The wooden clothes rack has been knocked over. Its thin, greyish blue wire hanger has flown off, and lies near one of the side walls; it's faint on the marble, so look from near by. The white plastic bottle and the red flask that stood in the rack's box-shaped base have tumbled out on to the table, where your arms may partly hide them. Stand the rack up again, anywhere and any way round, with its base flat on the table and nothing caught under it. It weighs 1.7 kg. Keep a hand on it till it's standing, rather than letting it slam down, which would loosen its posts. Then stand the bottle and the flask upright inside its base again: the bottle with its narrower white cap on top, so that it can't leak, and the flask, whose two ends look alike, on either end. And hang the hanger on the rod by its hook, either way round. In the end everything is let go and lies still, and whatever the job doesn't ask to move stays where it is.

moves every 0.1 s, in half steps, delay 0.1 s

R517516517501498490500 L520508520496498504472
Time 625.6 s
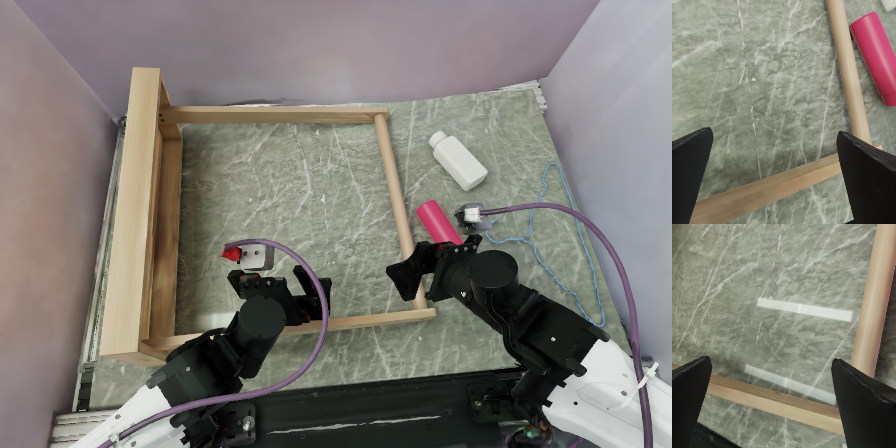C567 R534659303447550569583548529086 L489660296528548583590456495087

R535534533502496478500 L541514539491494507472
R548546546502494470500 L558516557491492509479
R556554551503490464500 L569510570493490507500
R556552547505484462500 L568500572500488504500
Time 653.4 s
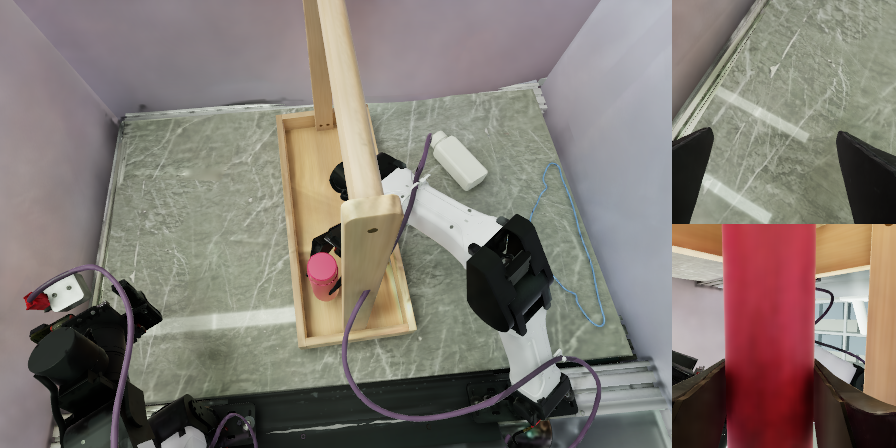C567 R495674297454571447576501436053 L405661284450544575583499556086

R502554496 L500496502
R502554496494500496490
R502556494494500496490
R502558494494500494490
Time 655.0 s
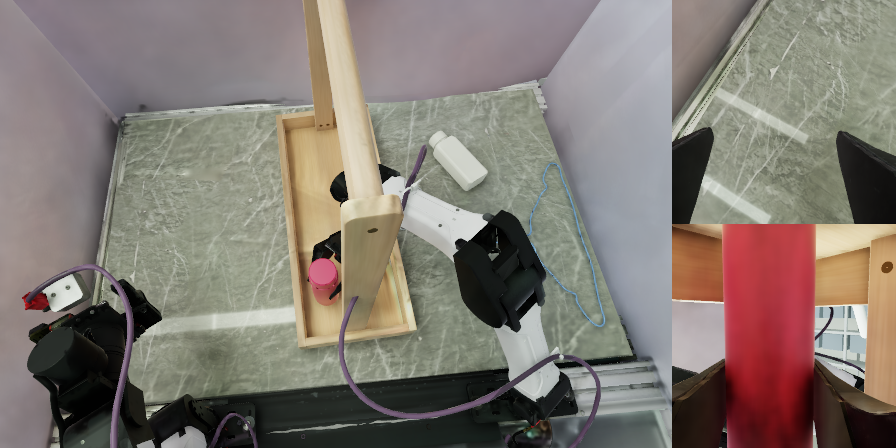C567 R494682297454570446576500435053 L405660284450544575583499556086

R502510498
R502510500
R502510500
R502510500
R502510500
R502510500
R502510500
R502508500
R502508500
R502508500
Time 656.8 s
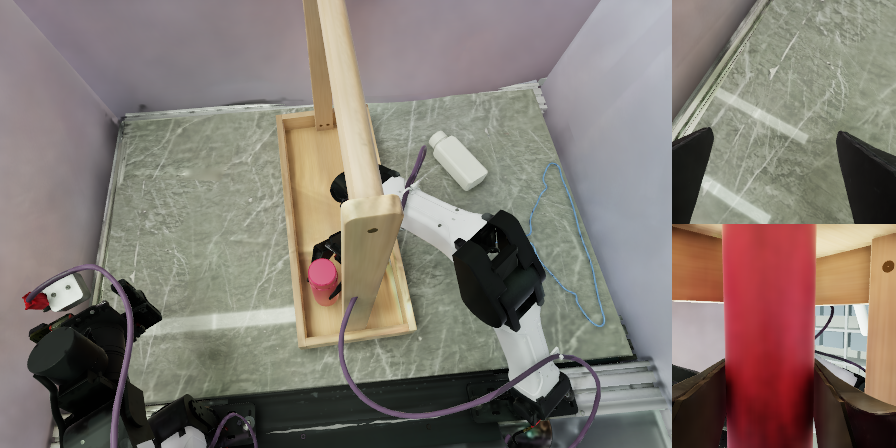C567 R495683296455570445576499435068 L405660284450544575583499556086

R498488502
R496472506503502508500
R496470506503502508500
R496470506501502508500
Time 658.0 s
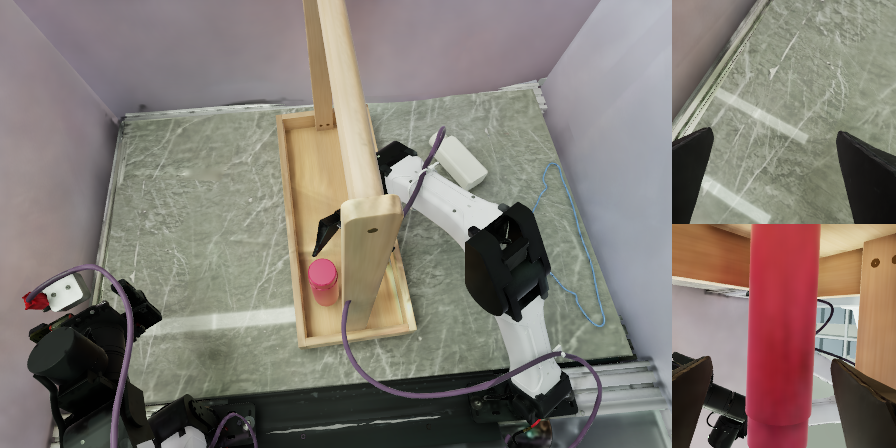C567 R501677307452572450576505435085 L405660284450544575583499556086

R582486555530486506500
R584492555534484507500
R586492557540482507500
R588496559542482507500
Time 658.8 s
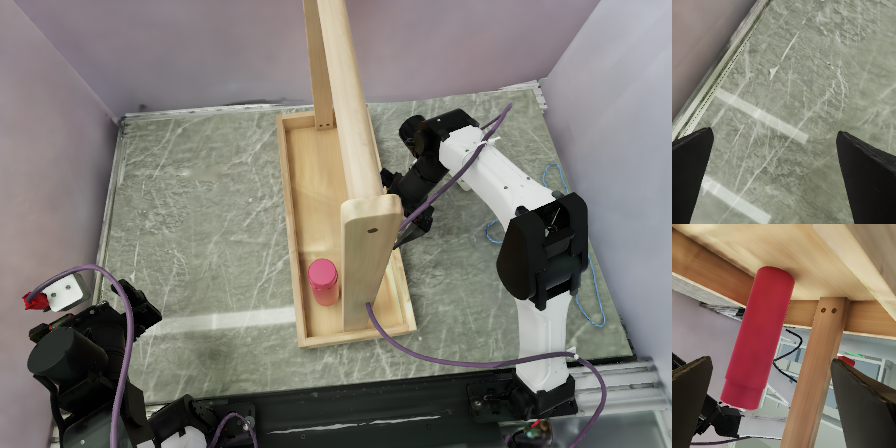C567 R523675324451581468580528447085 L405660284450544575583499556086

R580518553544478500500
R584520555546476498500
R572516548542478497500
R576514552545474494500
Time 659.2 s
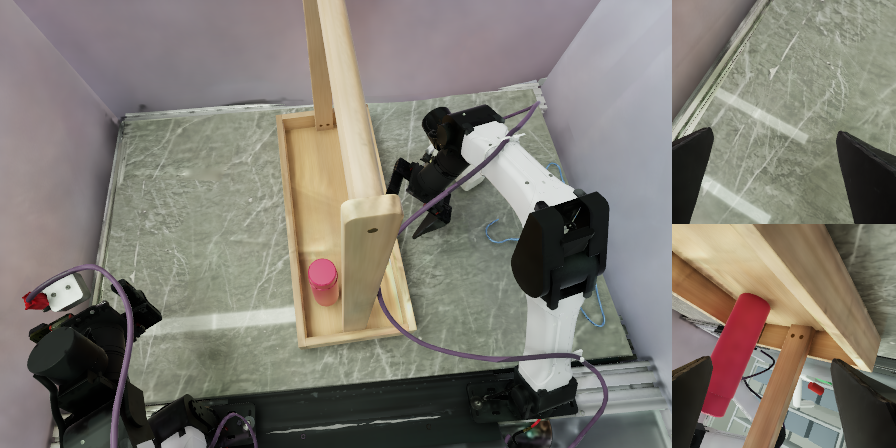C567 R534678331452585478584536459085 L405660284450544575583499556086

R580514555549472492500
R563512545539476493500
R566510549543474491500
R568508556545472488500
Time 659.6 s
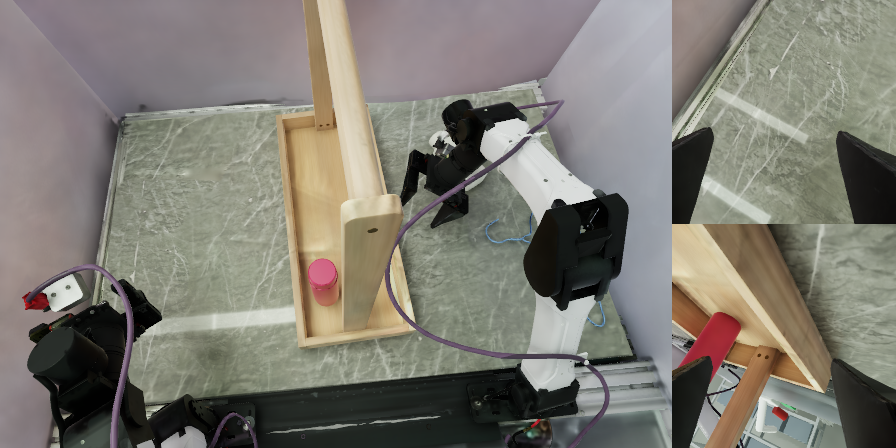C567 R543680336456589488588540474085 L405660284450544575583499556086

R571508564549466484500
R575506570554464482500
R572502578554462482500
R570498584556460480500
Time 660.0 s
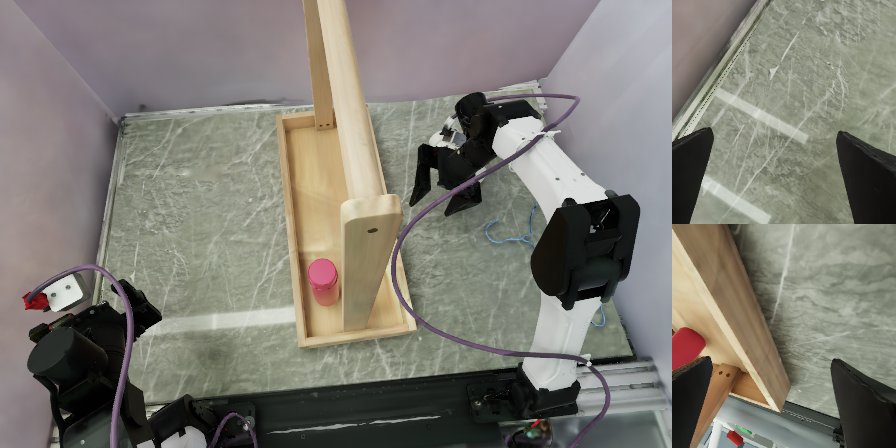C567 R551682343461592498592539493085 L405660284450544575583499556086

R567492592556460480500
R566486602558460479500
R567484612558460481500
R567488618558460481500
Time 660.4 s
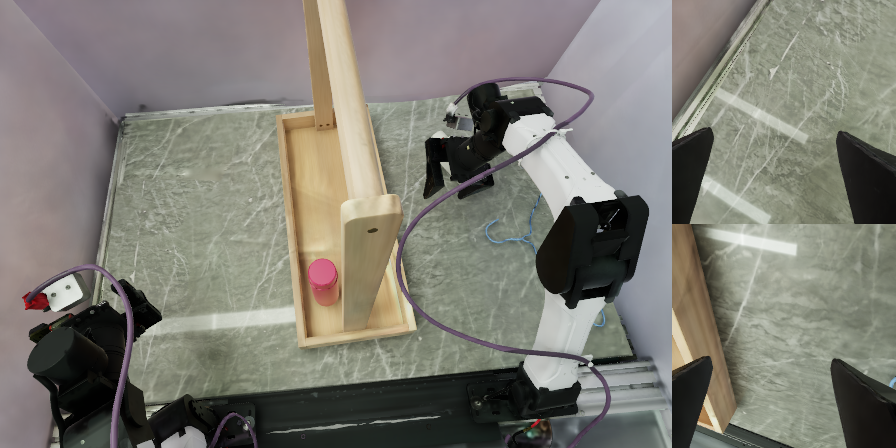C567 R559682351466594511593532517085 L405660284450544575583499556086

R555496595543470483500
R551508592539472483500
R547516588533474483500
R545520588533476483500
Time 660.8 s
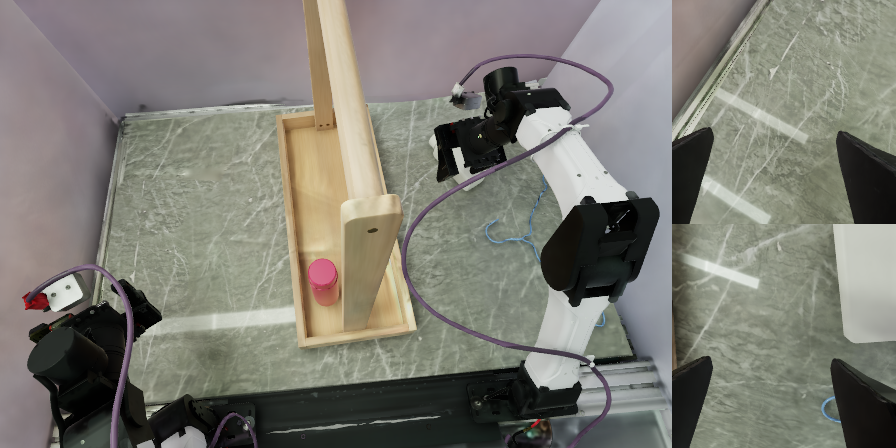C567 R566680362469592525591521536085 L405660284450544575583499556086

R538516573527482486500
R537512567525486488500
R531508565523486490500
R531510565523488490500
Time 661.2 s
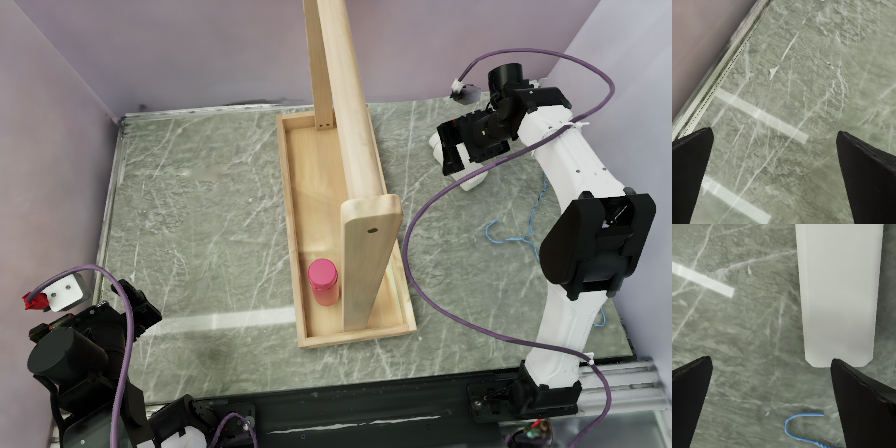C567 R570681368470590530588514546085 L405660284450544575583499556086

R529512561521490490500
R528512554519492491500
R526510552519492491500
R526510552519492491500
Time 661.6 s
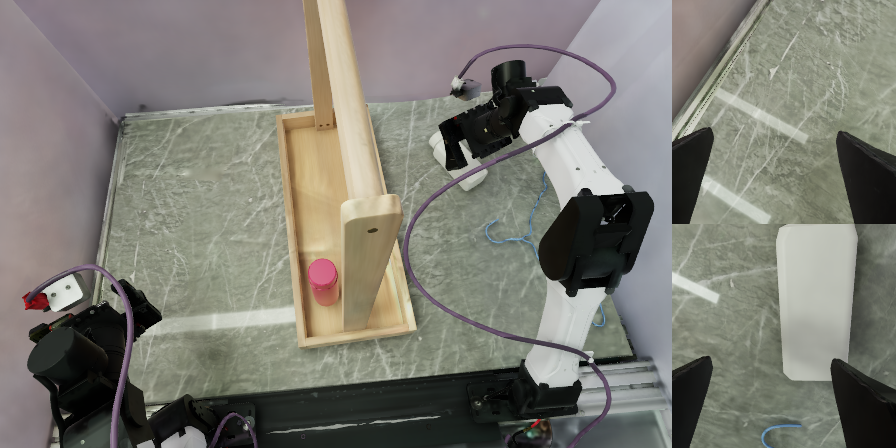C567 R572682373471589534586509551085 L405660284450544575583499556086

R526510552517494491500
R526510550517494493500
R522510546515496493500
R521508538512498495500
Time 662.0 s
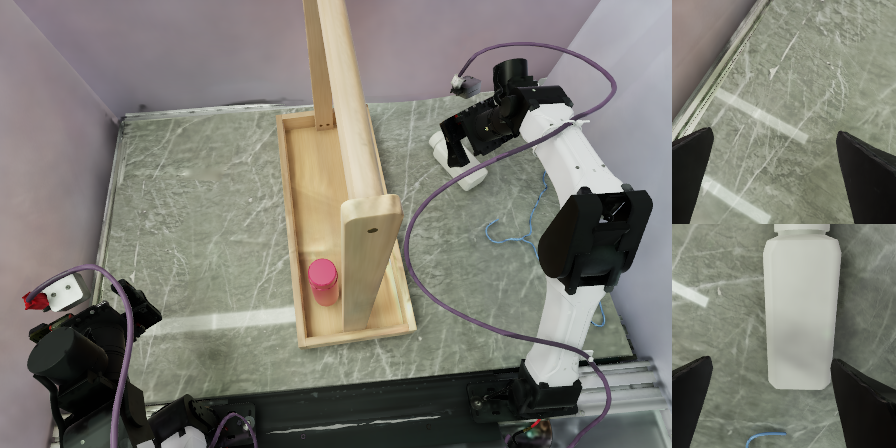C567 R573682375471588537584505554085 L405660284450544575583499556086

R517508533510500495500
R516508531508500497500
R516508531508500497500
R516508531508500497500
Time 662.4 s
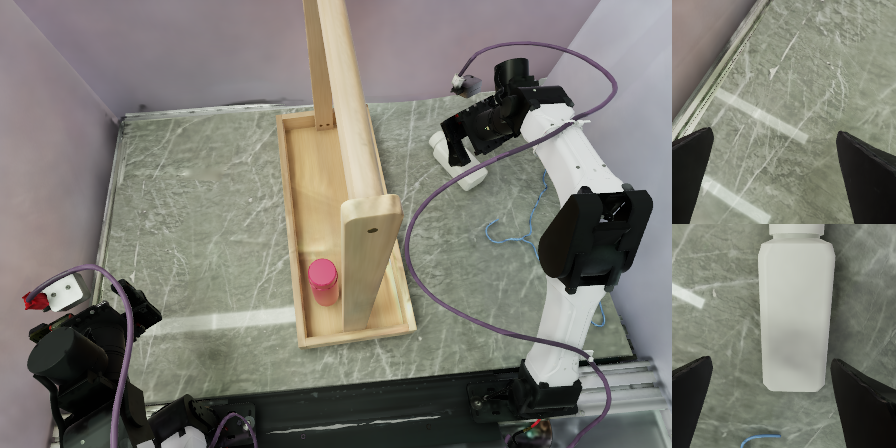C567 R573682376471588537584504555085 L405660284450544575583499556086

R514508527506500496500
R511506517
R505500510
R500496504
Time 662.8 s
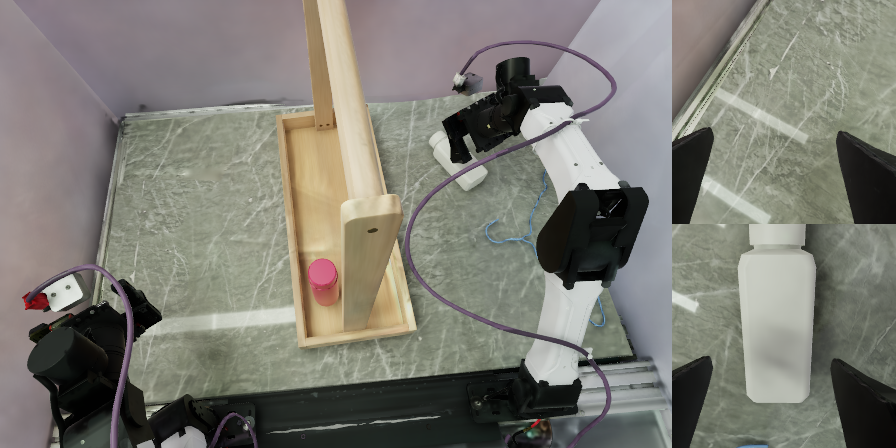C567 R575683380472588539584502555085 L405660284450544575583499556086

R498496502
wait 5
R496530504
R491552507
R491570509
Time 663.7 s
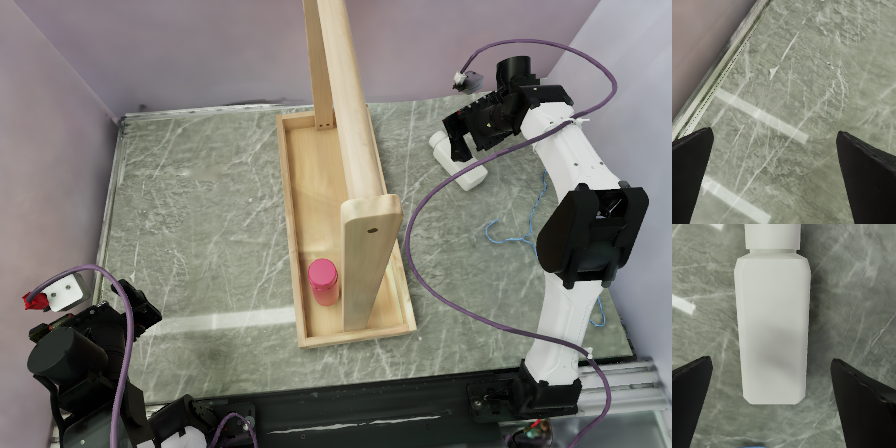C567 R576683381472587541584501555085 L405660284450544575583499556086

R490580503
R492576499
R492560501
R492546501
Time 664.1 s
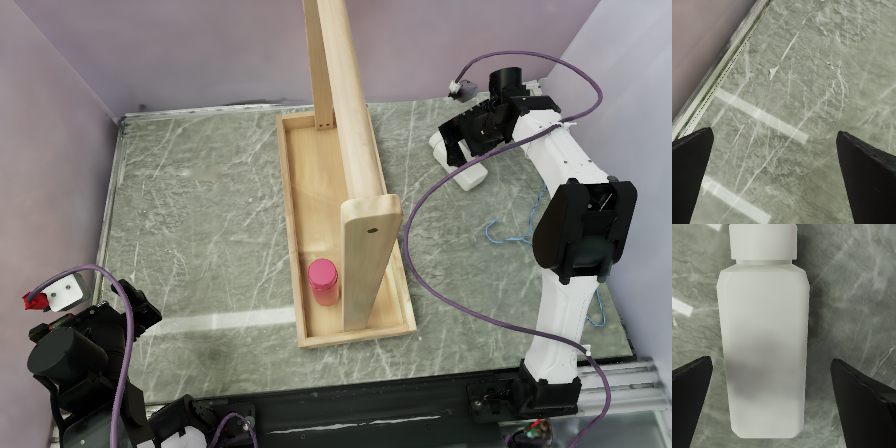C567 R575692383473587541584501555085 L405660284450544575583499556086

R490540499
R490540495
R491542491
R489544489
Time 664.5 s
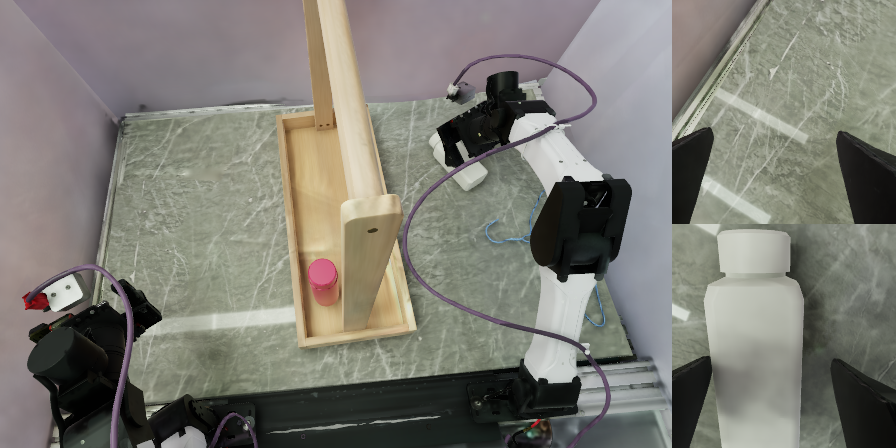C567 R575695385473586543584500555085 L405660284450544575583499556086

R489544487
R489540487
R489532485
R489528485
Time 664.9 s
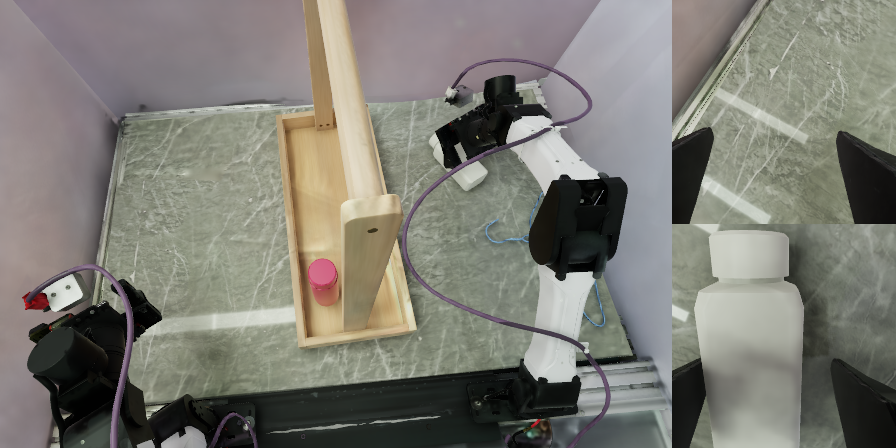C567 R575698385473586543584499555085 L405660284450544575583499556086

R489524483
R489524483494498502500
R489524483494498502500
R489520485
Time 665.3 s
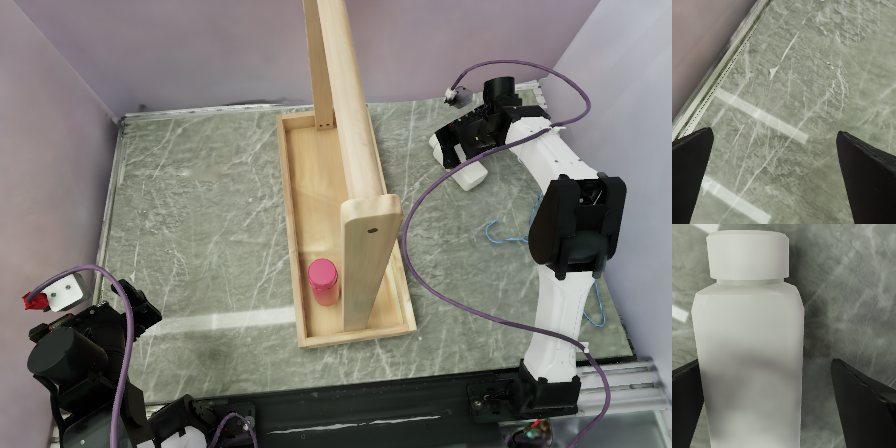C567 R575699385473586542584500555085 L405660284450544575583499556086

R491510491
R492502497
hold
hold
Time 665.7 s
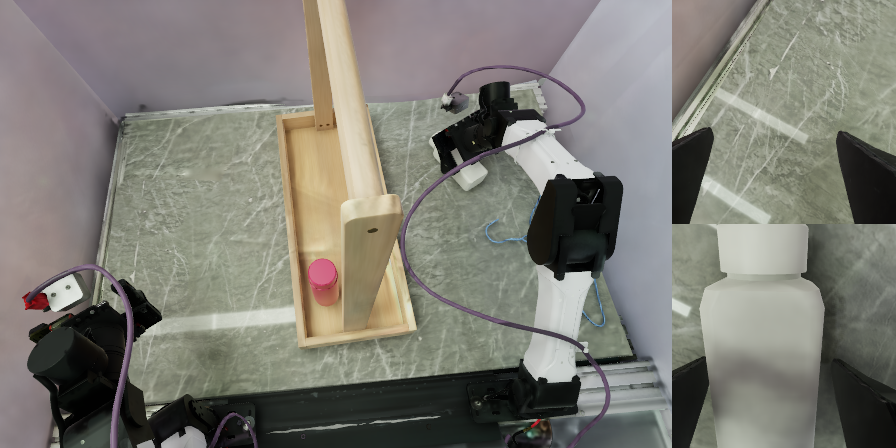C567 R574701383472587540583501556085 L405660284450544575583499556086

hold
hold
R500500500500500500460
R500500500500500500460
R500500500500500500460
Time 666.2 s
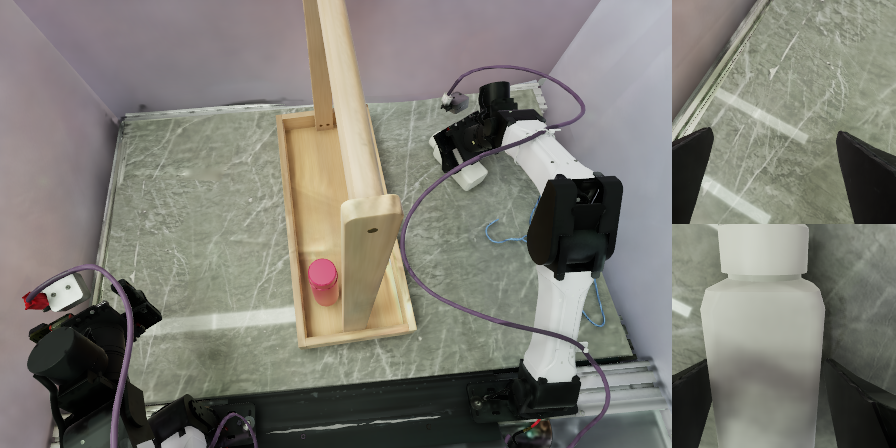C567 R574701383472587540583501555067 L405660284450544575583499556086

R502500500500500500460
R502500500500500500460
R502500500500500500460
R497480484500504500490
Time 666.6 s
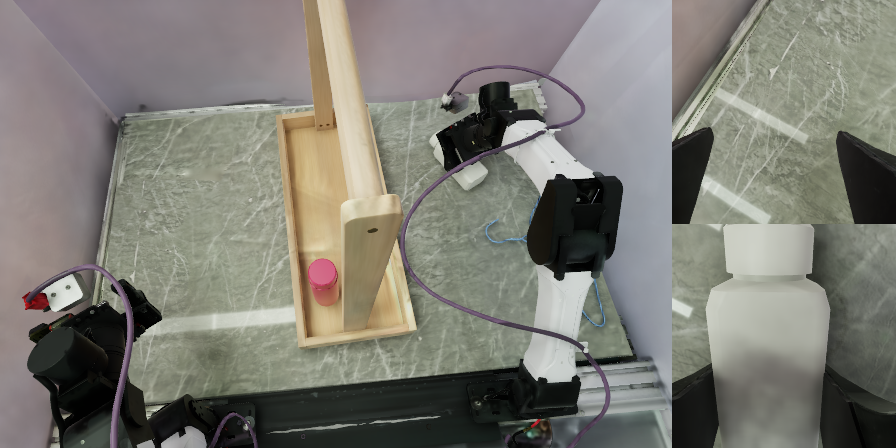C567 R574701383472587540583501555059 L405660284450544575583499556086

R493458467500506500490
R485450441500512500490
R476442418498516500490
R474436420502518498490
R472432429506518498490
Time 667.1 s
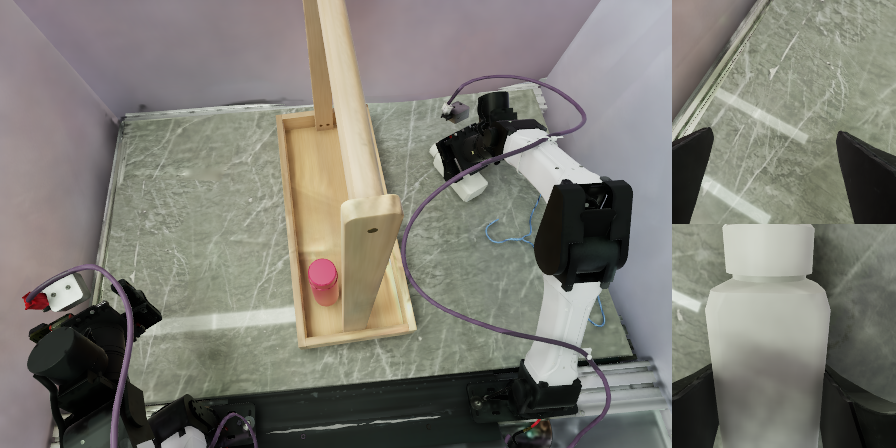C567 R572701373474589537586504552059 L405660284450544575583499556086

R473432440514522499490
R478430450518522499490
R480436450520524500490
R476440454522524502490
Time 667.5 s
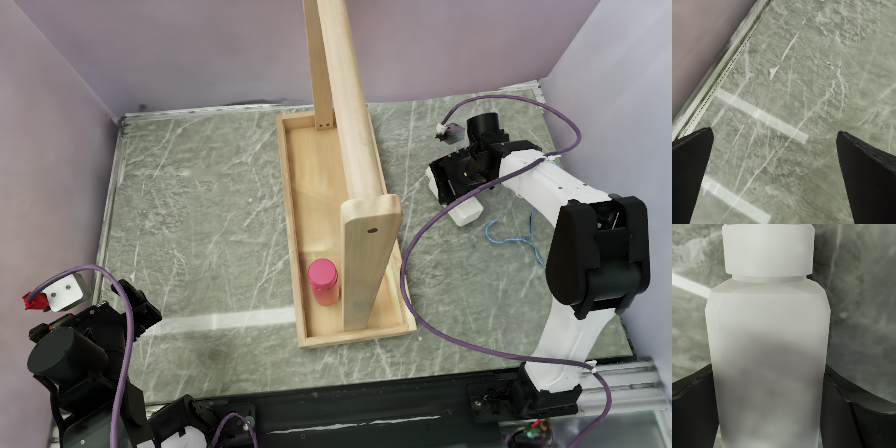C567 R568699357478591534589505545059 L405660284450544575583499556086

R477450458522524502490
R479462462520522502490
R480468472522520502490
R483470483522518500490
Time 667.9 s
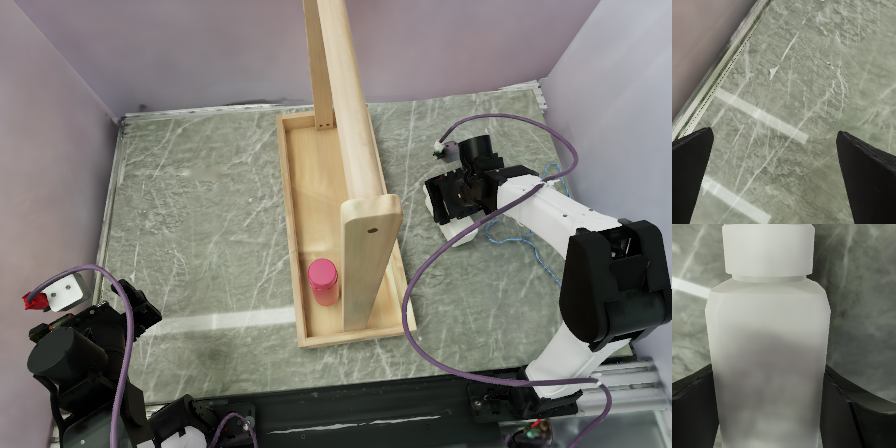C567 R564699345481591536592505538059 L405660284450544575583499556086

R488468497522516500490
R491470507520514502490
R495476514520512502490
R497480512518510501490
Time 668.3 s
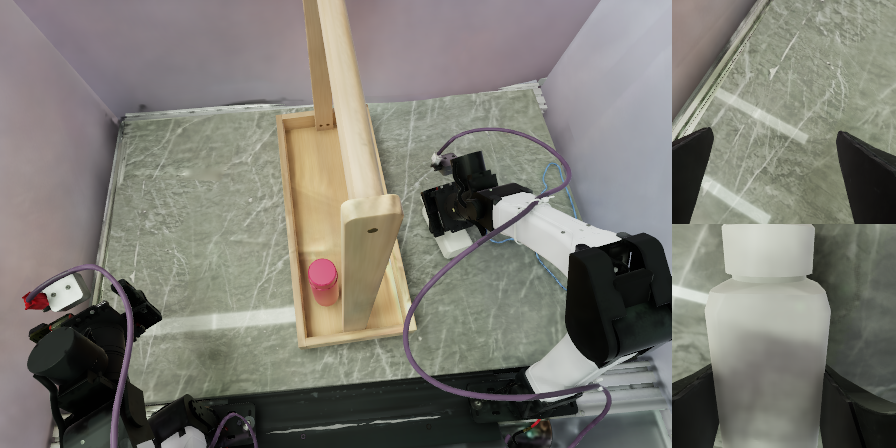C567 R562701340483590539594504533059 L405660284450544575583499556086

R497482510516508499490
R499488510512506499490
R499492510510504499490
R499498510508504499490
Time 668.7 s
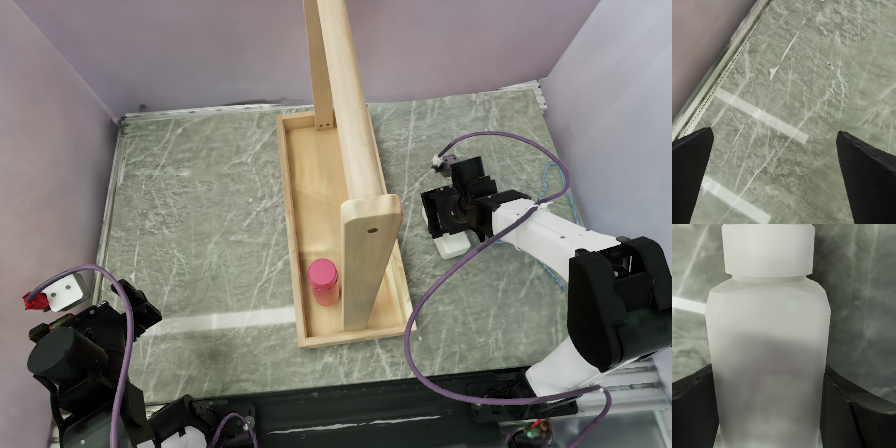C567 R561701340483589543595503531059 L405660284450544575583499556086

R499504510508504499490
R499502510508504499490
R501502508508504499490
R502502506506502498490
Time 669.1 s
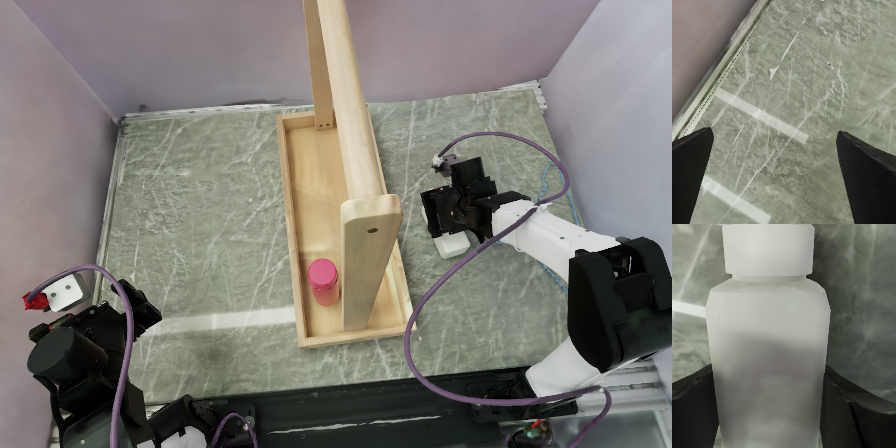C567 R561701341483588544595502531059 L405660284450544575583499556086

R502502506
R502502506
R502502504
R502502504
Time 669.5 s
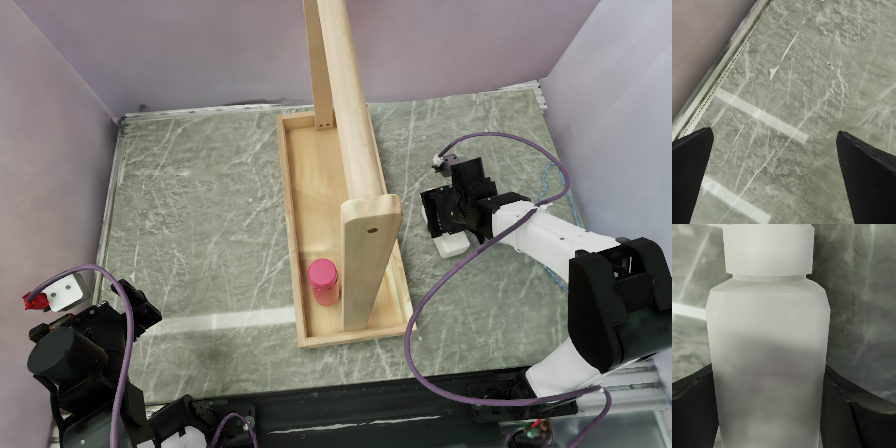C567 R561701341483588545595502530059 L405660284450544575583499556086

R502502502
R502502502
hold
hold
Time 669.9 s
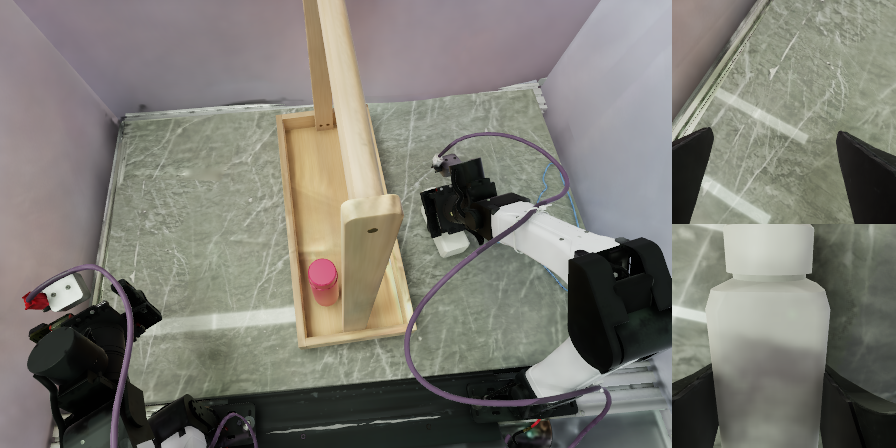C567 R561701341484587546595502530059 L405660284450544575583499556086

hold
hold
hold
hold
hold
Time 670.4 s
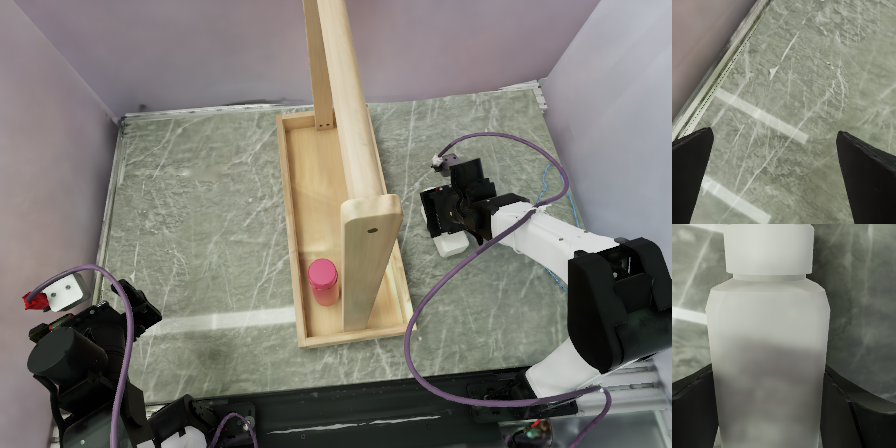C567 R561701341484587547595501530059 L405660284450544575583499556086

hold
R504502498500502500527
R504502498500502500527
R504502498500502500527
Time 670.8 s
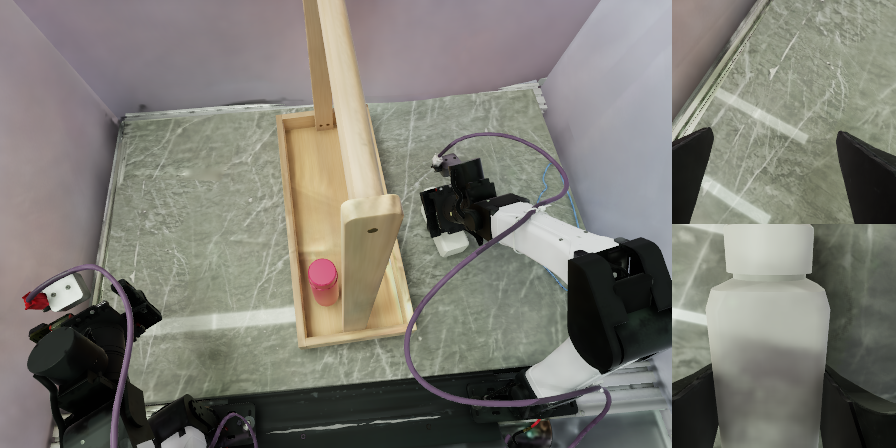C567 R561702341484587547595501530071 L405660284450544575583499556086

R502496502
R500494506
R500494504
R500494504
R499494508486500495500
R497494512471498490500
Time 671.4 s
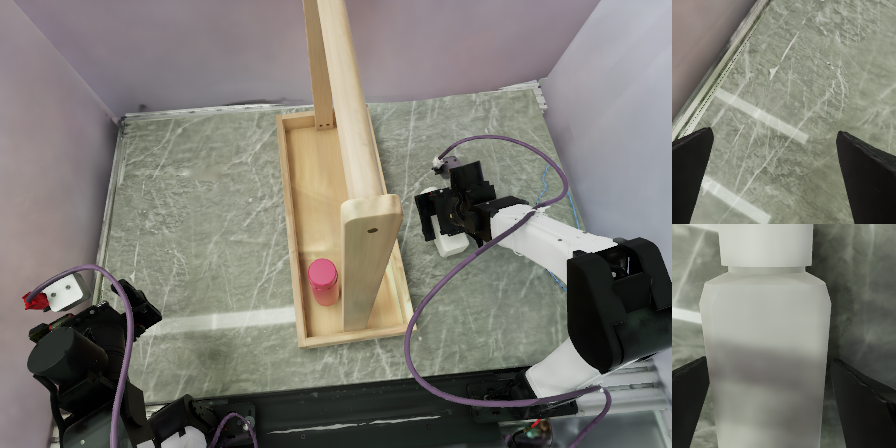C567 R561702341484587546596501529085 L405660284450544575583499556086

R495496514459498487500
R498502502449498484500
R504510478441498481500
R509510467435498479500
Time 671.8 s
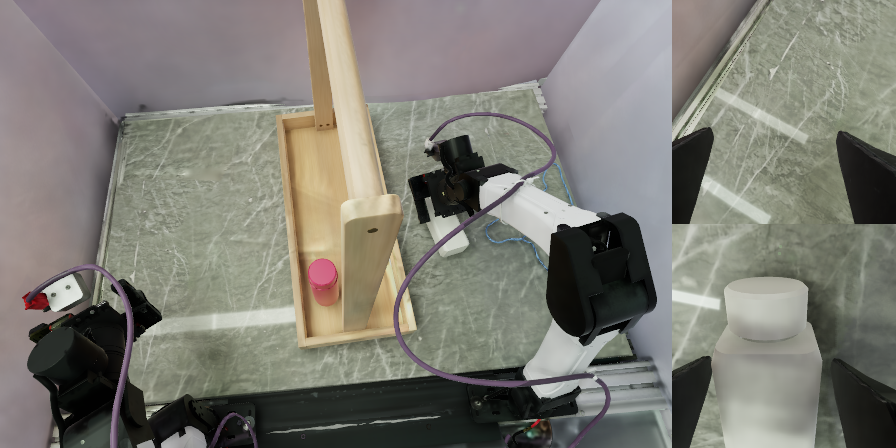C567 R559701349488593536596501529085 L405660284450544575583499556086

R507508462433496479500
R509504459433496479500
R510500453447496484500
R512496445461496487500
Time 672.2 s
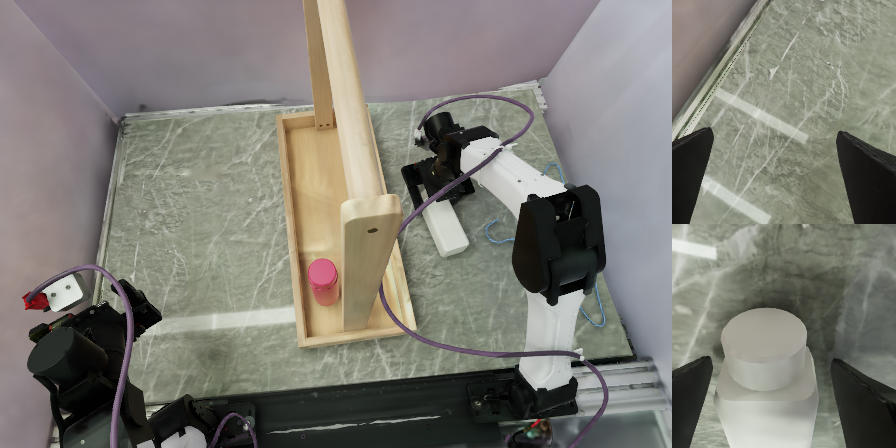C567 R558702352495599513596501529085 L405660284450544575583499556086

R513492443473496490500
R507488458480496494500
R504488472488496497500
R502490480490498497500
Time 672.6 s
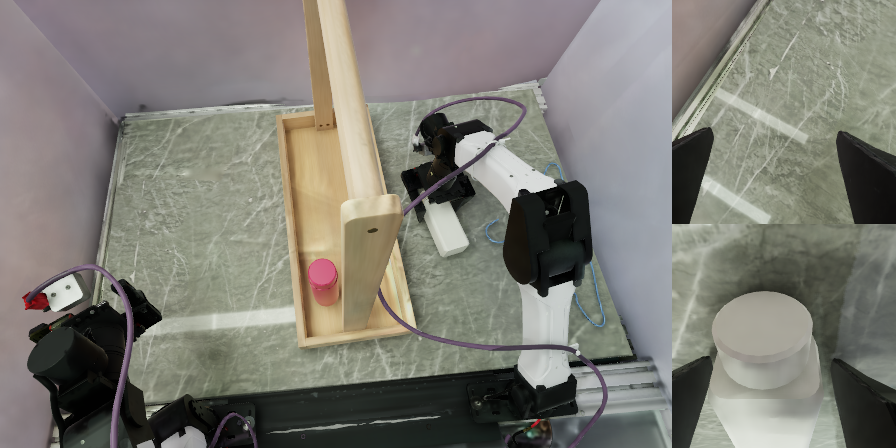C567 R559703348498600503596501529085 L405660284450544575583499556086

R501492482492498497500
R501494488494498500500
R500498494
hold
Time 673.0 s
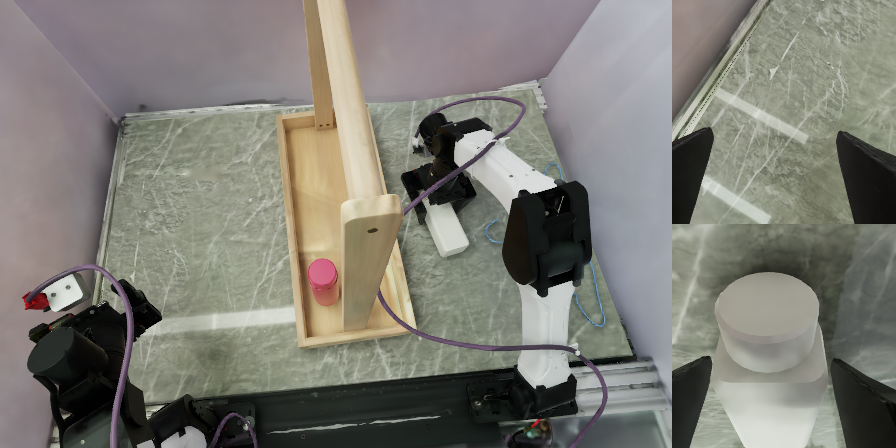C567 R560701345499600499596501529085 L405660284450544575583499556086

hold
hold
hold
R500500502502500500460
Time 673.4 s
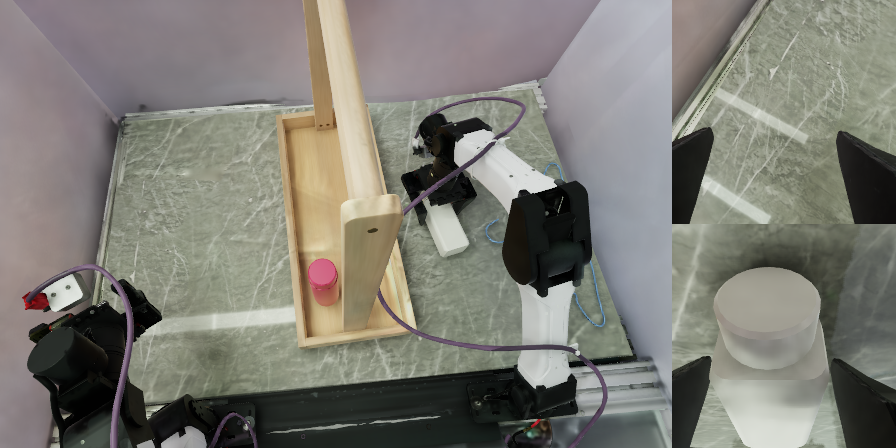C567 R560701345499600499595501530085 L405660284450544575583499556086

R500500502502500500460
R500500502502500500460
R498500502502500500460
R498500502500500500460
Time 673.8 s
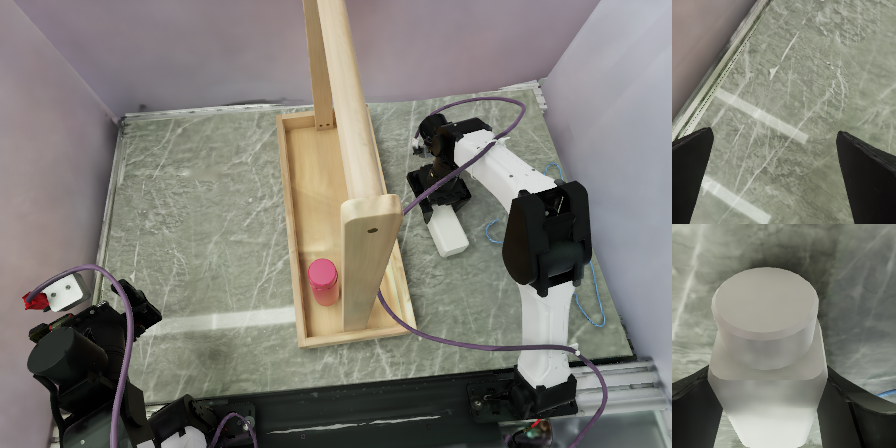C567 R560701345500600499595501530059 L405660284450544575583499556086

R498500500500500500460
R496456502502500500490
R493410507
R476374520516500505490
R460352527525498508490
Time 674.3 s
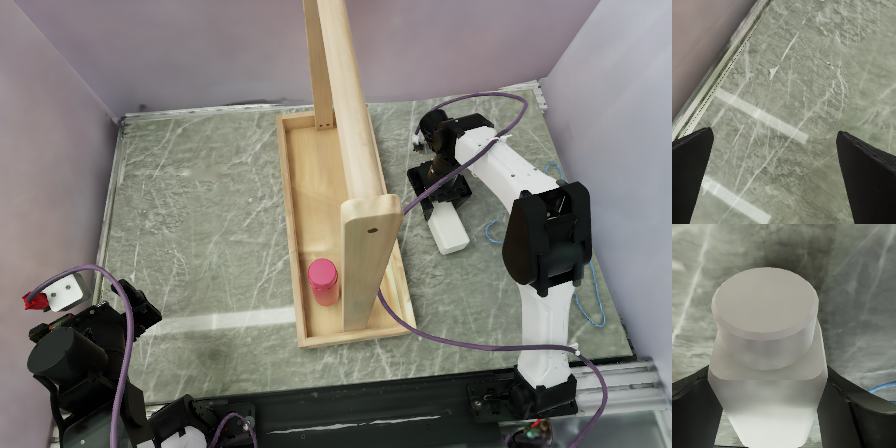C567 R559697347499600501595501530059 L405660284450544575583499556086

R444370524533498511490
R432374525539498513490
R423378534549500518490
R418378548557502521490
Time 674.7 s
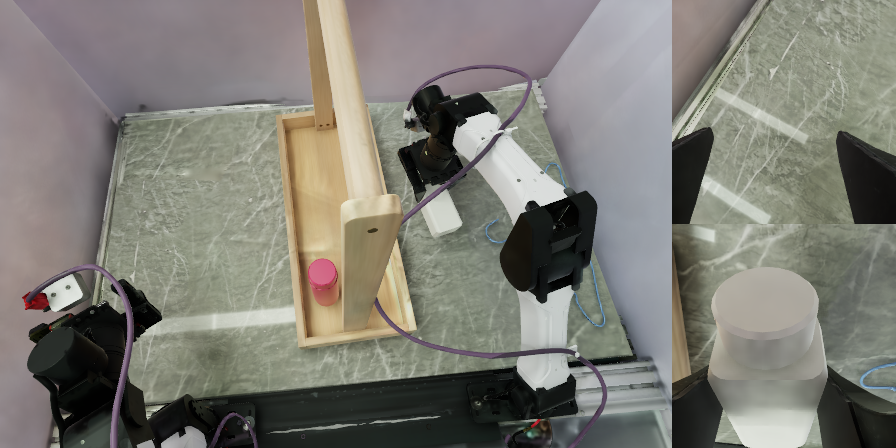C567 R551684351495599513594501534059 L405660284450544575583499556086

R415382559562504523490
R410384567566504525490
R406386569566504527490
R406390567566504527490
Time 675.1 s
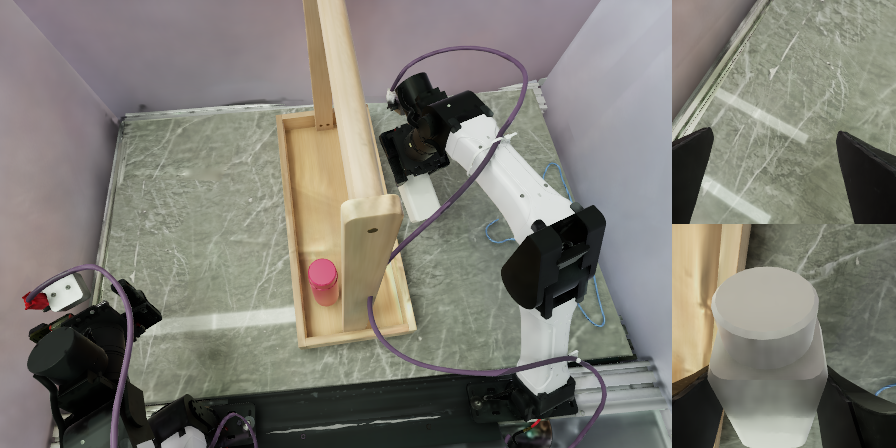C567 R538673356486593533593501537059 L405660284450544575583499556086

R409394565564506527490
R411396563564506529490
R427400558558508527490
R427398560560508529490
